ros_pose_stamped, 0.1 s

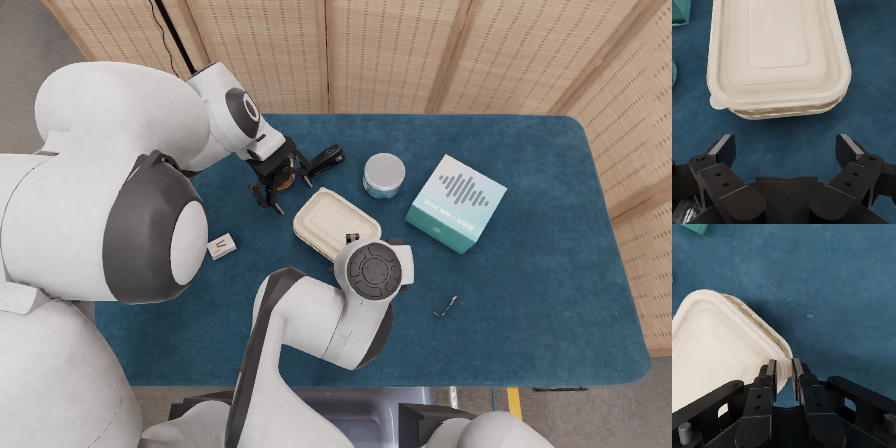R 350 -15 94, 28 6 -96, -95 -14 -29, 13. L 514 125 66, -35 -47 -81, -78 63 -2, 85. Camera 142 6 844, 37 2 -93, 6 -100 0
right_pose: {position: {x: 0.3495, y: -0.0152, z: 0.0942}, orientation: {x: -0.749, y: 0.647, z: -0.088, w: 0.115}}
right_gripper: {position: 0.0134}
left_pose: {position: {x: 0.5137, y: 0.1252, z: 0.0657}, orientation: {x: 0.409, y: -0.859, z: 0.141, w: 0.274}}
left_gripper: {position: 0.0850}

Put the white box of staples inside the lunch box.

right_pose: {position: {x: 0.3481, y: -0.0149, z: 0.1008}, orientation: {x: -0.745, y: 0.650, z: -0.083, w: 0.121}}
right_gripper: {position: 0.0001}
left_pose: {position: {x: 0.5093, y: 0.1463, z: 0.0844}, orientation: {x: 0.393, y: -0.887, z: 0.109, w: 0.215}}
